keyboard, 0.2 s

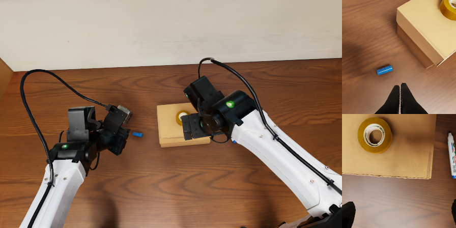R 86 594 291, -6 94 33, 98 -1 19, 91. L -157 624 292, 40 72 56, 83 -3 -56, 0. Camera 792, -2 87 49, 100 2 0

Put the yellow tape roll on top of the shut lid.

R> d4 r4 s8
